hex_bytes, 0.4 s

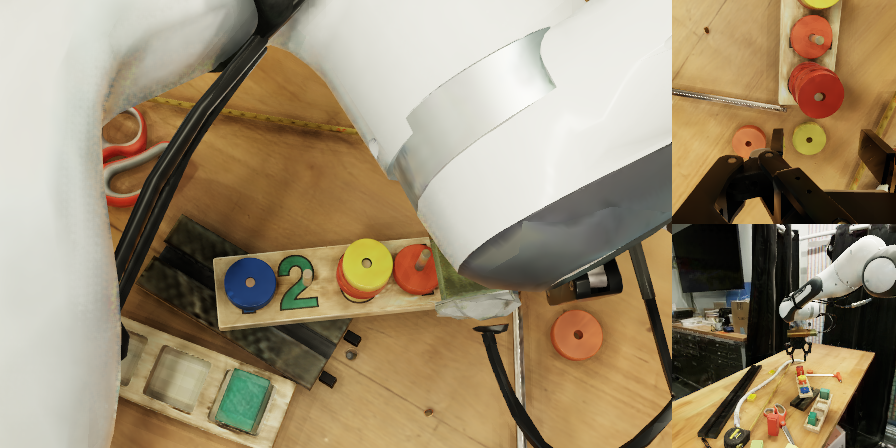R 132 585 159, -4 100 -4, -14 4 99, 53. Camera 677, 0 96 27, 100 0 0

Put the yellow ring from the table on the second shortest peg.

72D7F48C87C67B27CC552
